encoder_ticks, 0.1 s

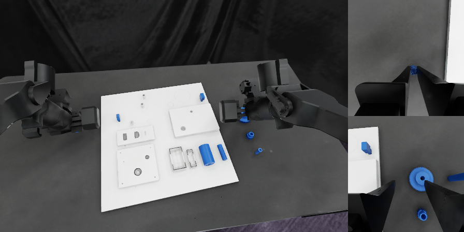R joints -1 104 69 -23 2 3, 444 -267 63, 52 -5 -85, -9 -100 1, 51. L joints 2 126 99 -48 0 0, 481 261 33, 26 0 -96, 2 -100 0, 10. Camera 171 22 537, 51 -12 -85, -18 -98 4
2036,3236,2831,1786,2076,2083,51,2065,3476,3169,1502,2050,2050,10

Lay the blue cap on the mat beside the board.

2036,3236,2831,1786,2076,2083,52,2064,3488,3166,1509,2047,2050,4
